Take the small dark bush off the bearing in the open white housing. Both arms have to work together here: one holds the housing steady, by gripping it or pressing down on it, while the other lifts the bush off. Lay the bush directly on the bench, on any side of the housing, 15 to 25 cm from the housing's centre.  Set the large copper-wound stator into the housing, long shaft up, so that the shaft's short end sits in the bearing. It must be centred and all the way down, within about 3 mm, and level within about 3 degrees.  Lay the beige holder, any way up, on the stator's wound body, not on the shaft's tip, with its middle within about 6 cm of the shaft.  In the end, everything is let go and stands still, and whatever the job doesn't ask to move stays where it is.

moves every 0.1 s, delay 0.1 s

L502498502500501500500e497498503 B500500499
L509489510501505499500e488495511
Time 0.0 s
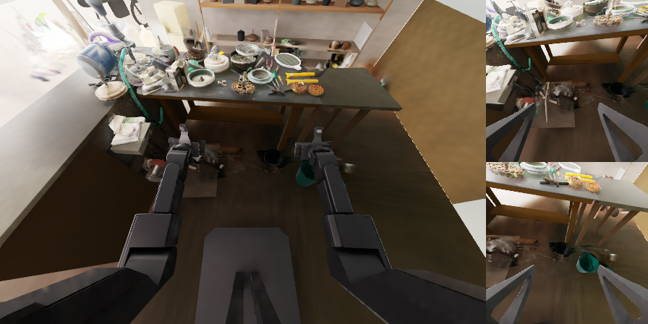C560 R578633349512555583599487495099e580609232 L440629352492550586599515500099e431608235

L516482518500511499500e475488521
L518472525500516501500e461480533
L518468527499520502500e452471541
L516474520495522504500e447462542
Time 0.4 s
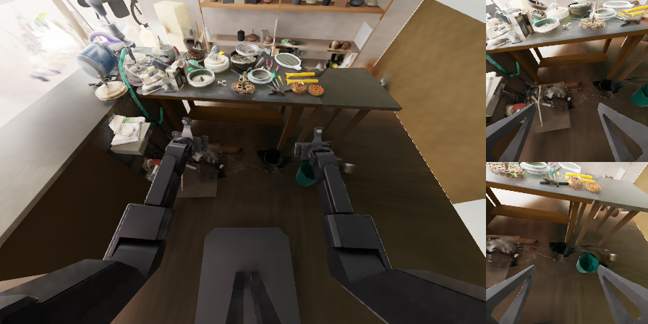C560 R578633349512555583599487495099e580609232 L448622358512553584597510480099e419601244

L507482511491521506500e444453540
L496487502488519507500e444445537
L482492494485517509500e446439530
L468497487483513511500e451436522
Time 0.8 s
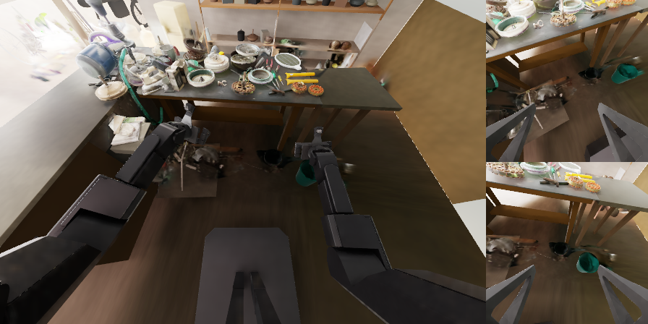C560 R578633349512555583599487495099e580609232 L451618359529566569588509454099e401585256

L456498482482509510500e456437514
L450498477483506509500e462440506
L447497477484502508500e469446500
L453497477486500506500e476455497
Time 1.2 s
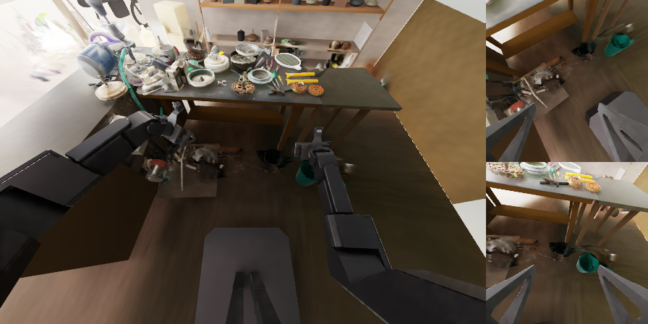C560 R578633349512555583599487495099e580609232 L436617350529584545581504441099e385562262

L464495483490499504500e483466496
L477496490494499502500e490479497
L490497498e496490499
L498498501
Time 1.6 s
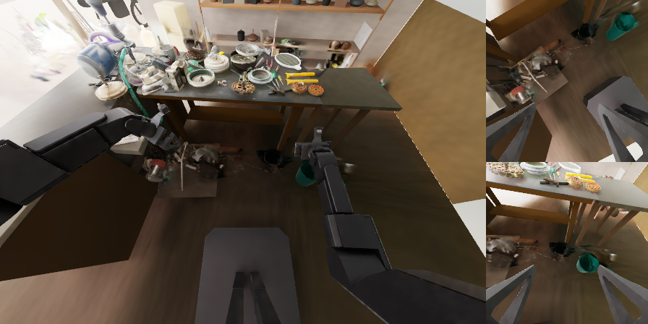C560 R578633349512555583599487495099e580609232 L423616344524591534581500442099e378551261

L500498501
L500497502
L500497502
L499497502
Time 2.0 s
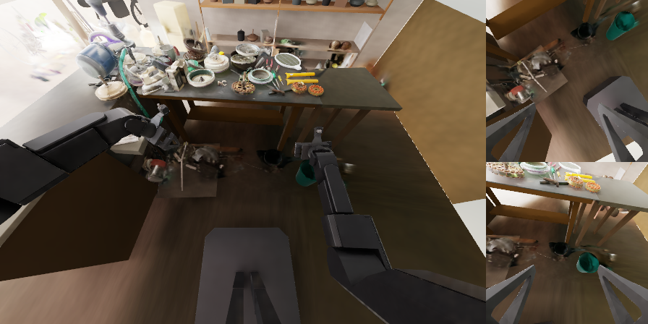C560 R578633349512555583599487495099e580609232 L424616344524591534581500442099e378550261

hold
hold
R496498502e500500502
R486495507501498502500e499499506
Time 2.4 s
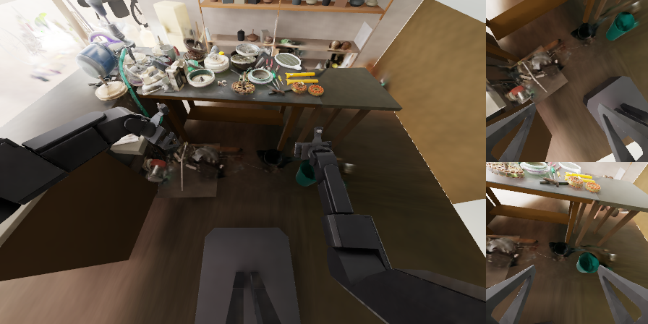C560 R578633349512555583599487494099e580609232 L423616344524591534581500442099e378550261

R469490513503494504500e498499513
R450481522505491506500e497497522
R436475526505489508500e495496530
R422471527505486509500e492494536
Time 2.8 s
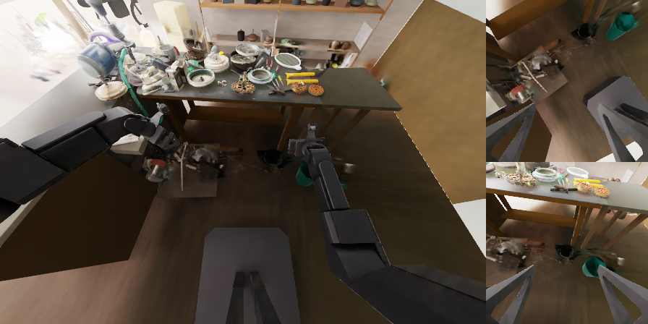C560 R567629354503553585600493501099e580608237 L423616344524591534581500442099e378550261

R411469523505485509500e490493539
R403467518505483509500e489490543
R397466512504481509500e488487545
R397467504503480507500e486484547
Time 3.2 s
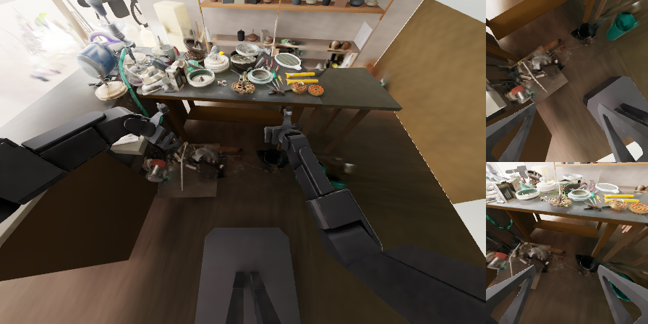C560 R529615363475545586597508524099e577604254 L423616344524591534581500442099e378550261

R397468496502479505500e485481548
R399472486501479504500e484478547
R406478479500479501500e483475546
R413485472499479499500e483472544
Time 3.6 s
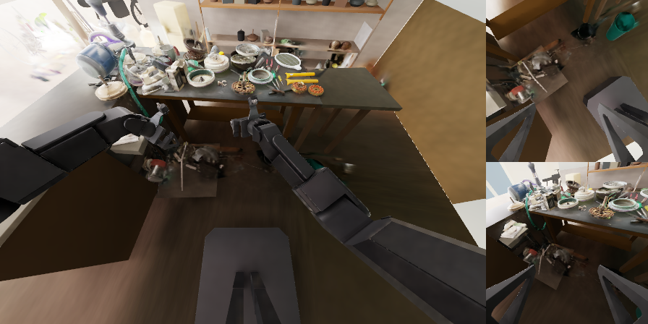C560 R495605360452542577588514546099e572597270 L423616344524591534581500442099e378550261

R423492467499481496500e482470542
R435499465499482494500e482469538
R445506464498483492500e482469534
R458513467498486490500e482469531
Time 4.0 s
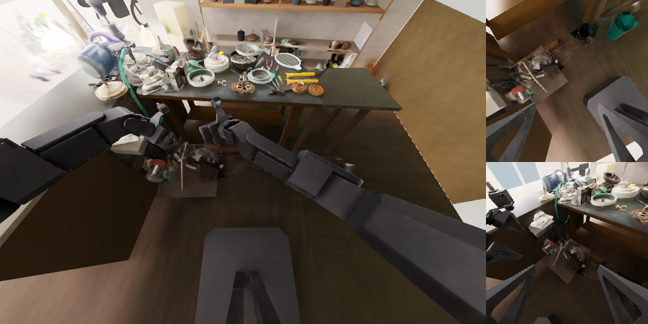C560 R466603348436546562574513566099e566586286 L423616344524591534581500442099e378550261

R468516470499488489500e483470528
R478518473499490489500e484472523
R486519478499492489500e486475519
R491517484500493490500e488477516
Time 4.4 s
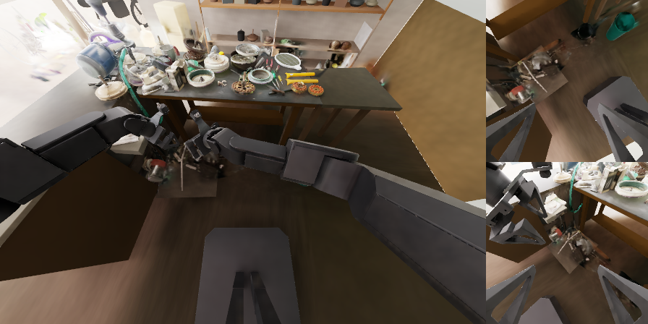C560 R455610335435558549564506577099e561575296 L423616344524591534581500442099e378550261

R495515488500494491500e489481513
R498511493501496493500e492485509
R499507496501498496500e494491505
R499503498e496495503
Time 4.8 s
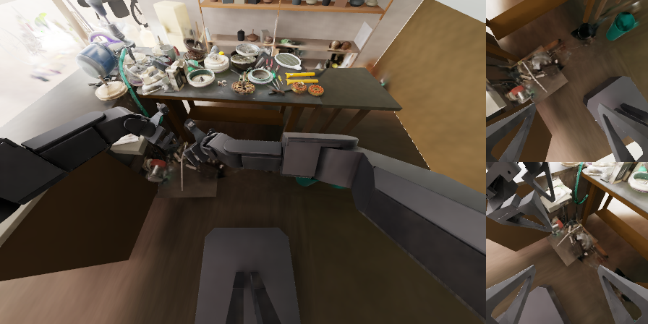C560 R454614332438564546560501580099e558569300 L423616344524591534581500442099e378550261

R498501499
R497499500
R497499500
R498499500
R498499500
hold
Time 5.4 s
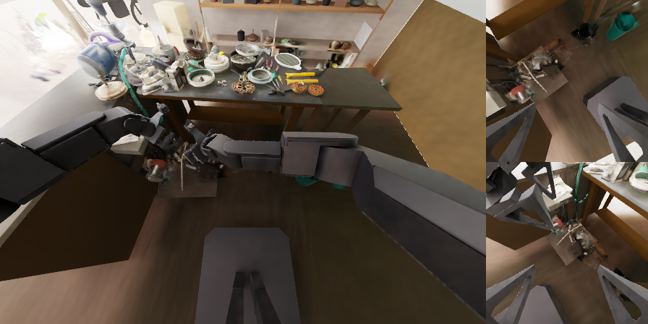C560 R454615332438564545559500580099e558569301 L423616344524591534581500442099e378550261

hold
B505500500
B510501500
B515501500
B519501500
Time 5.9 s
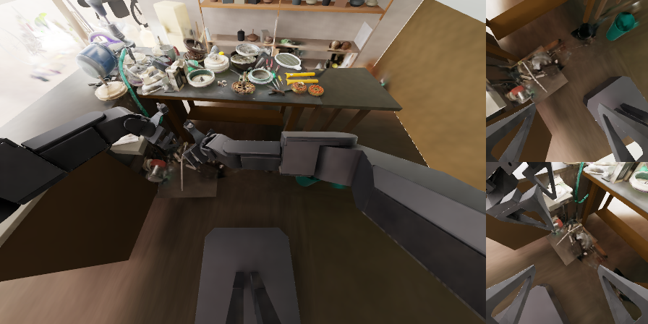C560 R454615332438564545559500581099e557568301 L423616344524591534581500442099e378550262

B521501500
B521501500
B521501500
B521502500
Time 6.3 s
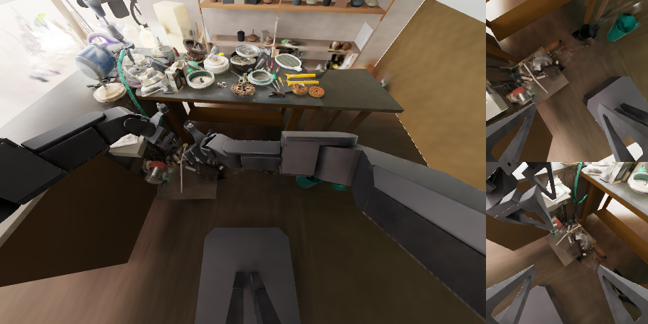C559 R453613335438564545558500581099e557566305 L422614347524591534582500443099e378547263

B521502500
B521502500
B521502500
B521501500
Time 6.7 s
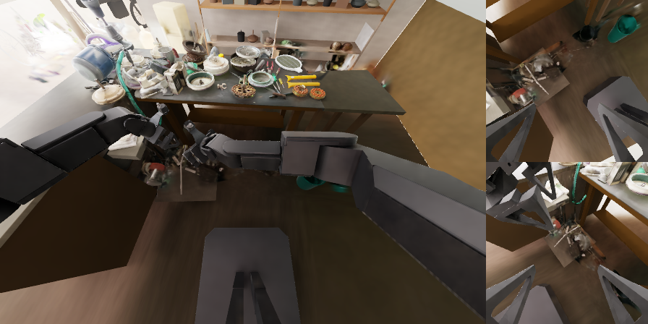C560 R453610335438564545558500581099e557563305 L422611348524591534582500443099e378545264

B521501500
B520501500
B520502499
B520502500
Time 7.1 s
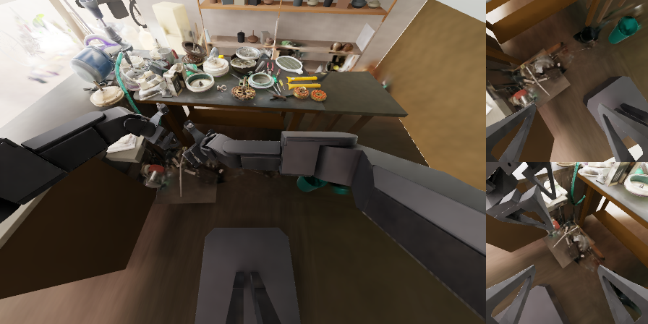C560 R452615334438564545559500581099e556568304 L422616347524591534582500443099e377550263

B521502500
B521502500
B521502500
B521502500
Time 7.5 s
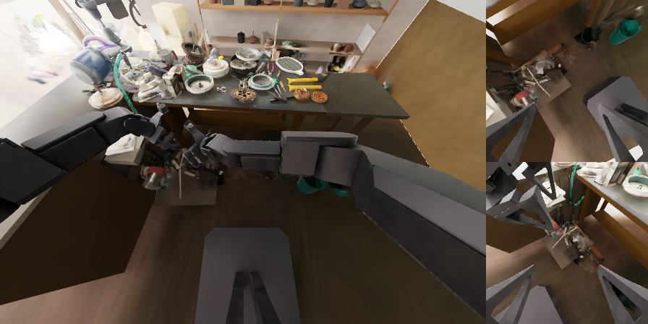C560 R453611333437564544558500581099e557564303 L422612345524591534582500443099e378546261

B521501500
B521501500
B521501500
B521501500
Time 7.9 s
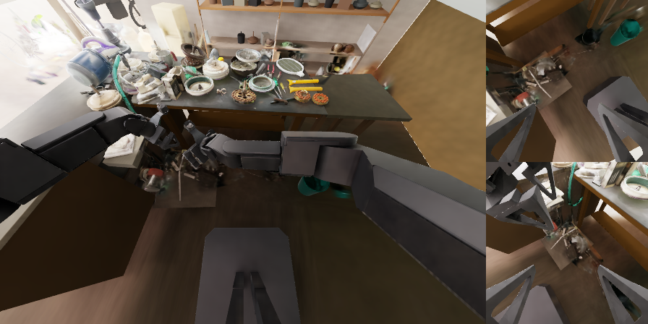C560 R456612337438564546560500580099e559565305 L425613349525591534581500441099e380547266

B520502500
B520502500
B520502499
B521502500
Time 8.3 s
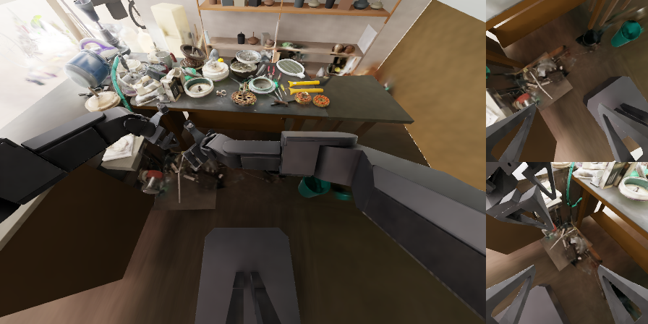C560 R455615331437564544558500582099e559568302 L424616343524591534582500443099e381550259

B521502500
B521502500
B521502500
B521501500
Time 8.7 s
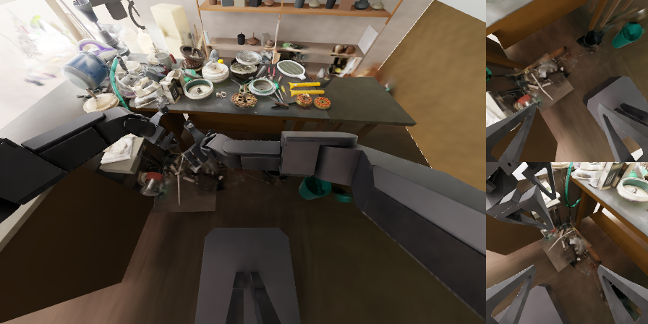C560 R455613330438564545559500581099e558567300 L424614343524591534582500442099e379548259

B521501500
B521501500
B521501500
B521502500
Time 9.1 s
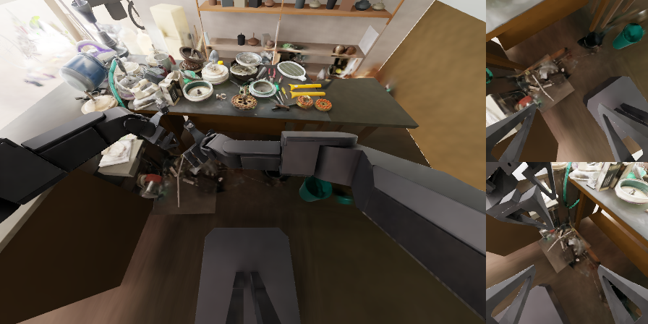C559 R453612334438564545559500581099e557565303 L423613346524591534582500442099e378546263

B520502500
B520502500
B520502500
B521502500
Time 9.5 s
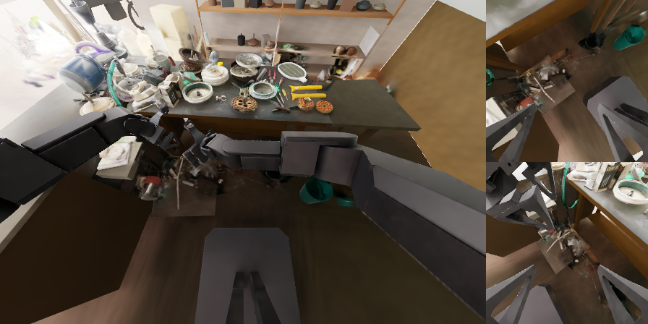C560 R449613334438564545559500581099e553566304 L419614346524591534582500443099e374548263

B521502500
B521501500
B521501500
B521501500
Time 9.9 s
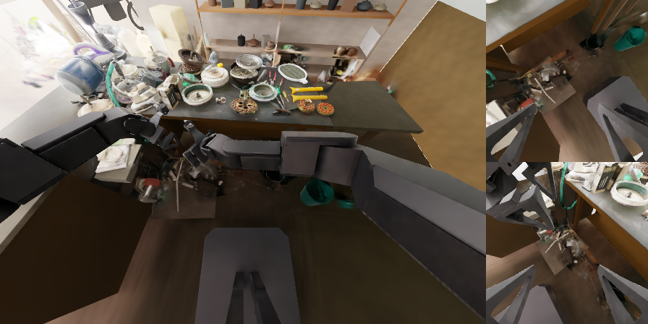C560 R456612329438564546559500580099e560566298 L426613342524591534581500442099e381547259

B521501500
B521502500
B521502500
B520502500
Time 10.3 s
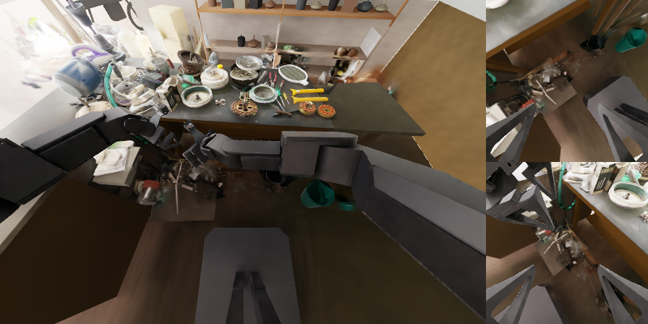C560 R453614332438564545558500581099e557567303 L422615344524591534582500443099e378549261

B520502500
B520502500
B520502500
B521502500
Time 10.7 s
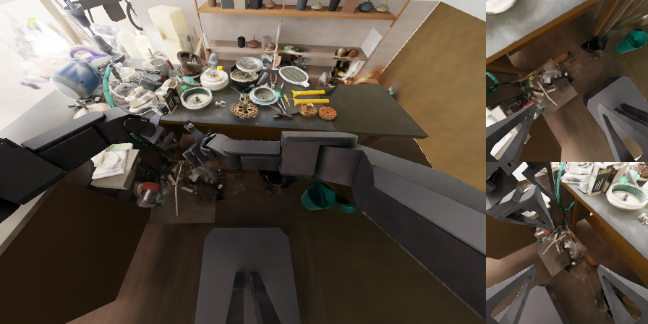C560 R454613333438564545558500581099e558566304 L423614345524591534582500443099e380548262

B521501500
B521501500
B521501500
B521501500
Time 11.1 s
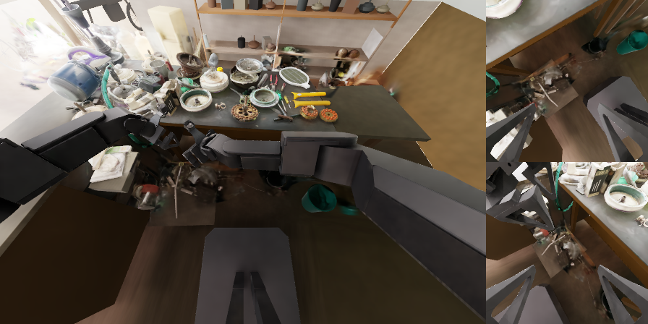C560 R451613334438564545559500581099e555566304 L420614346524591534582500442099e376547263

B521502500
B521502500
B521502500
B521502500
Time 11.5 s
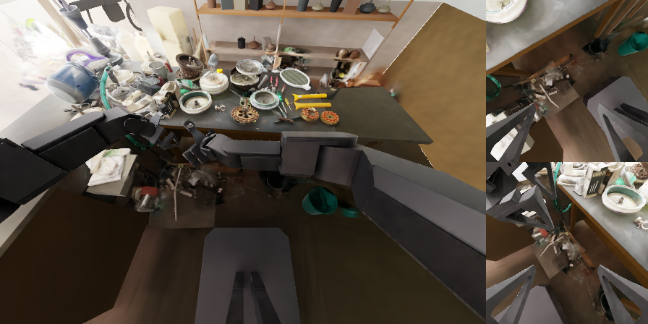C560 R452612337438564545559500581099e555566307 L421613349524591534582500442099e377547266

B520502500
B520502500
B520502500
B521501500
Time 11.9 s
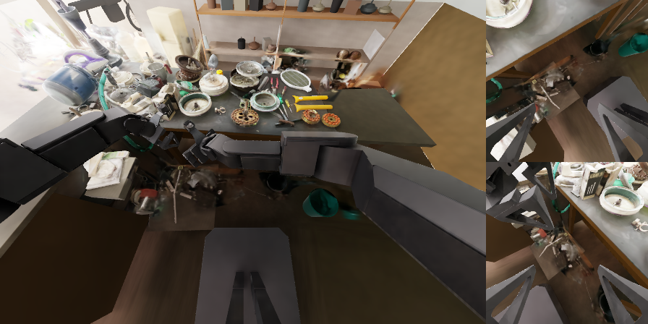C560 R451614333438564545559500581099e555567303 L421614346524591534582500442099e376548262

B521501500
B521501500
B521501500
B521502500
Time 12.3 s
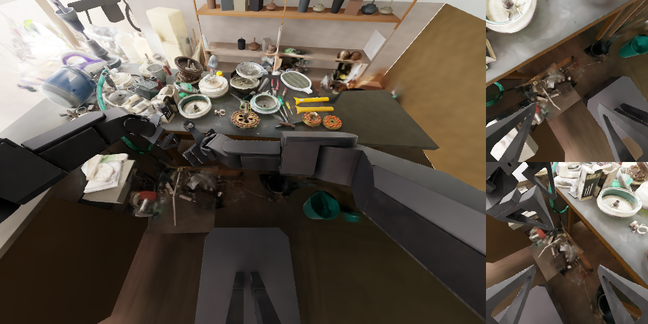C560 R454614332437564544558500582099e559567303 L424615344524591534582500443099e380549260

B521502500
B521502500
B521502500
B520502500
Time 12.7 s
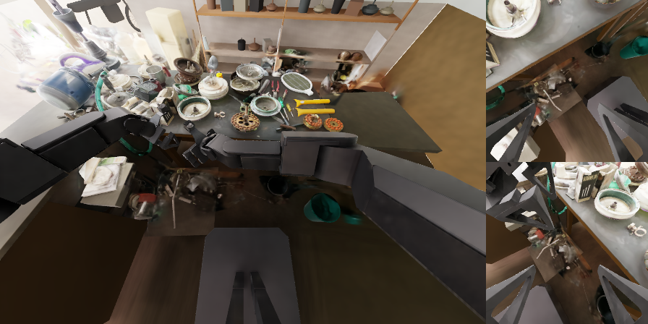C560 R455613333438564545559500581099e559566303 L425613345524591534582500442099e380547262

B520502500
B520501500
B521501500
B521501500
